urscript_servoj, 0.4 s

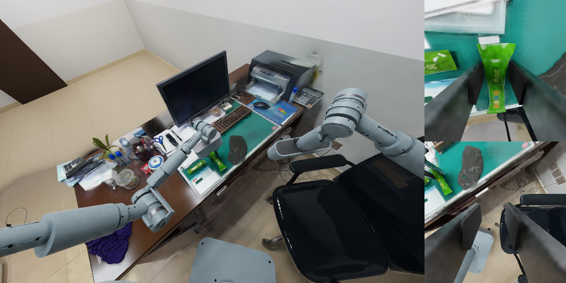R joints -163 -71 -154 -97 65 101 49, 597 -133 242, 32 11 -94, 34 -94 0, 36. L joints -143 -101 119 -74 -4 94 -77, 671 184 26, 8 -8 -99, 72 -69 12, 38. Base. Head 14 54. Camera 261 12 777, 56 22 -80, 21 -97 -12
servoj([-2.8436, -1.2346, -2.6867, -1.6883, 1.1306, 1.7586, 0.8504]) # right
rq_move(150) # right
servoj([-2.4924, -1.7704, 2.0712, -1.2895, -0.0680, 1.6365, -1.3512]) # left
rq_move(144) # left
set_base([0.000, 0.000, 0.0000])
set_head([0.2493, 0.9481])

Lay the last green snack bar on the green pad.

rq_move(151) # right
servoj([-2.4919, -1.7402, 2.1197, -1.2753, -0.1124, 1.6051, -1.3847]) # left
rq_move(176) # left
set_base([0.000, 0.000, 0.0004])
